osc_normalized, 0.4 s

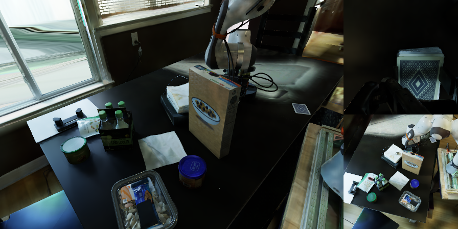R 451 -278 24, 0 0 -100, 99 14 0, 62. Camera 193 510 545, 50 -64 -59, -80 -60 -4

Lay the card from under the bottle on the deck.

[-0.002, 0.002, -0.002, 0.000, 0.000, 0.000, -0.41]
